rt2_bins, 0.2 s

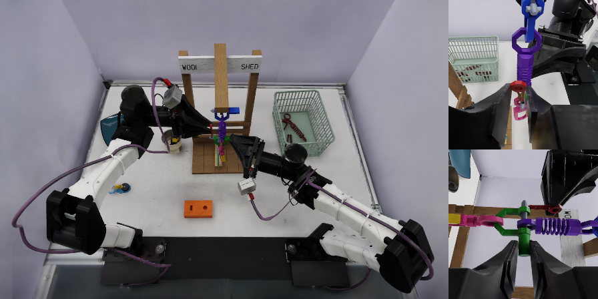R 248 -20 303, 33 95 -3, -3 4 100, 14. L 270 55 350, -4 -100 3, -100 5 6, 17. Camera -165 14 956, 51 -1 -86, 0 -100 1

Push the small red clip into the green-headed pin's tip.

0 128 128 128 128 128 128 255 128 128 126 128 128 128 255
